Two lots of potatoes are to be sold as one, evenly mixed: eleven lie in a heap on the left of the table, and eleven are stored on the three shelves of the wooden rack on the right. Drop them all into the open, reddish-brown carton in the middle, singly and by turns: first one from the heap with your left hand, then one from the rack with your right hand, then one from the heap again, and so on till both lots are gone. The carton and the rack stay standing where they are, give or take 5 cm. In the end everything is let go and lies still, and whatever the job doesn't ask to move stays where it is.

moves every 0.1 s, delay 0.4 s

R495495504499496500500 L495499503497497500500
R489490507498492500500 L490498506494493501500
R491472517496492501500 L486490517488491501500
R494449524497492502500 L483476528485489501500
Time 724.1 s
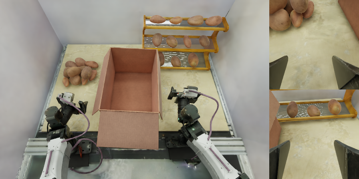C561 R564674350512498599599498487089 L418694338521526594597501478088

R499424535500494504500 L483456547484489502500
R501416541502493504500 L481449558484487502500
R502416544503492504500 L481448564485486502500
R502418544503492504500 L481449564485485502500
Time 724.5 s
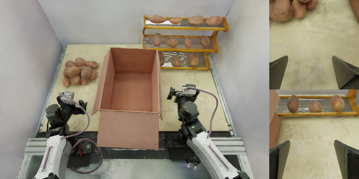C561 R563673353509507599599494491089 L415697340515540590599498484088

R503419543504492504500 L483450564487485502500
R504418542505493503500 L485451563489486501500
R505424536506494503500 L489456556493488501500
R506432531506495502500 L491460548495490501500
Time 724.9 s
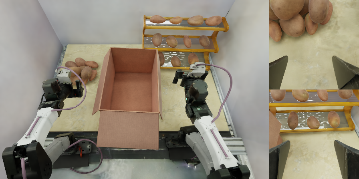C561 R568651368509509599600496492089 L409683360505556583600498495088

R503450519506496502500 L496469533498493500500
R501462512505497502500 L499474524499496500500
R499475504504498502500 L501482511
R498479501504498502500 L503485506
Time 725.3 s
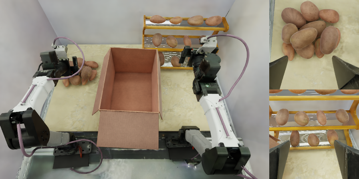C561 R571629382505505600600498495089 L404670381495563578600500507088

R499481499504499502500 L504487504
R499482498504499501500 L504486504503499500500
R499481498504500501500 L504485506504499500500
R499481498504500501500 L504484506504500500500
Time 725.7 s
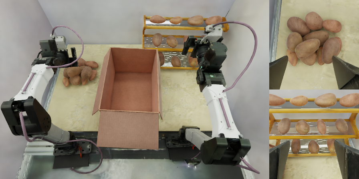C561 R571624385503505600600498497089 L403667386492565575600500510088

R500482498504500501500 L504486506504500499500
R500489499503500501500 L502489504503500499500
R500496499 L501496502
hold
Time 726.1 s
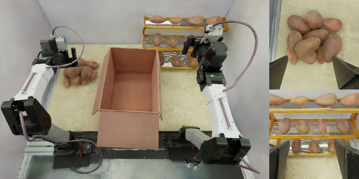C561 R571622385503504600600499498089 L403667386492565575599500510088

hold
hold
R512498504500510501500 L507508492494513502493
R524497509500520502500 L513518484486526504493
